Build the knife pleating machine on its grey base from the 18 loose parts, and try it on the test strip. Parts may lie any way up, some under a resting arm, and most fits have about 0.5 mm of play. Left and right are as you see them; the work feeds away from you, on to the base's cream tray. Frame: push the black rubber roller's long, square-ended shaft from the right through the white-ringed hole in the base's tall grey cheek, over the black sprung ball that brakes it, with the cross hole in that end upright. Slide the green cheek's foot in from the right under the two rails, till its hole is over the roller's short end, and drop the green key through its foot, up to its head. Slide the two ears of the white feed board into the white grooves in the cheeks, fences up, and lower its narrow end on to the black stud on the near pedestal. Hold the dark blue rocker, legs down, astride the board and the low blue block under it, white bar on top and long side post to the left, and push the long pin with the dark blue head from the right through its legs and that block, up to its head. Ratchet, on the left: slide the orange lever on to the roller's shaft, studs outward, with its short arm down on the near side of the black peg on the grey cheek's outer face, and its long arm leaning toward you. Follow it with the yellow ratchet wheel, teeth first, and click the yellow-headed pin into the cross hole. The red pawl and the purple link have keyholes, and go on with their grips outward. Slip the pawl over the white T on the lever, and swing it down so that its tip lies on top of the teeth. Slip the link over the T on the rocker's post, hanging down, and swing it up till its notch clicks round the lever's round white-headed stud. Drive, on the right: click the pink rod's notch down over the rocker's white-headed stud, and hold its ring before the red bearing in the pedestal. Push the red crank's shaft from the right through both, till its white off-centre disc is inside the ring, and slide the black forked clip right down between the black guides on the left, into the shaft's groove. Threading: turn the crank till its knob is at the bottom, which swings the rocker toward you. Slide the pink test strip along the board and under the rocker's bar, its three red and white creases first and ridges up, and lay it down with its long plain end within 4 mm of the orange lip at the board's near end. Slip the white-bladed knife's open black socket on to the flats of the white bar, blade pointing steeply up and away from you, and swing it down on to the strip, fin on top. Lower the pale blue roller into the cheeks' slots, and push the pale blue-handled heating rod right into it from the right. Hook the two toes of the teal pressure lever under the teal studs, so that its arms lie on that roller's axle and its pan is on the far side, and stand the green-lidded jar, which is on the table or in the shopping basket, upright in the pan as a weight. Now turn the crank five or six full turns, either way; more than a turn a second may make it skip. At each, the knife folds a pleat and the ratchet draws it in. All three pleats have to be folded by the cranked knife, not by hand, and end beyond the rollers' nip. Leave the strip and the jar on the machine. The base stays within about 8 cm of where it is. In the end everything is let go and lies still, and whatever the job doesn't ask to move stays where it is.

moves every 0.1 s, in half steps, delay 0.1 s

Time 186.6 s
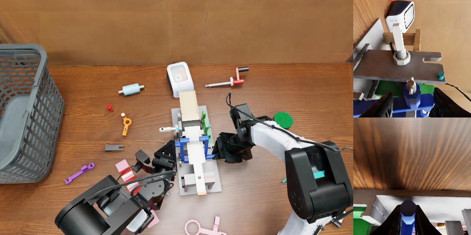C560 R527711331452588496510501401015 L492685332530513594499401514043

R457502486493494512490
R457502486493494512490
R457502486493494512490
R457502486493492512490
R457502486493494512490
R457502486493494512490
R457502486493494512490
R457502486493492512490
R469502490495496510514
R478500493496498508513
R484500497496498504510
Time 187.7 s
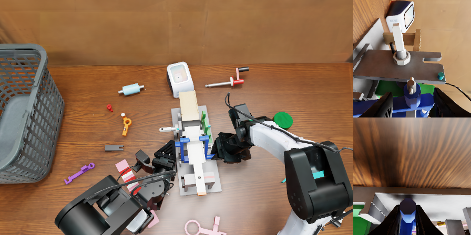C560 R524709330447585494512501401026 L492685332530513594499401514043

R514512507500504492500
R519510509501504490500
R521510509501504490500
R527512511501504488500
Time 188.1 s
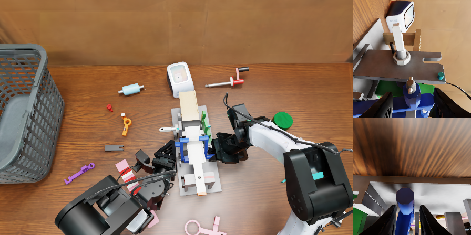C560 R524708330447585495511501401026 L492685332530513594499401514043

R531514510501504486500
R531516510501504486500
R529518510501504486500
R529520510501504486500
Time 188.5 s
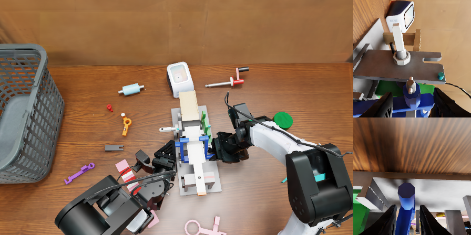C560 R524707330447584496511502401026 L492685332530513594499401514043

R528522508499504486500
R528524508499504486500
R528524508499504486500
R528524508499504484500
R526524509499502484500
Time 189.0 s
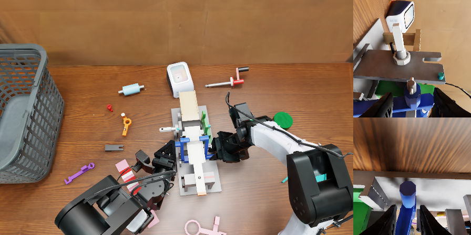C560 R525707331447585497510502401026 L492685332530513594499401514043

R522522507499502486500
R516520505499502490500
R510516503500500492500
R504512500
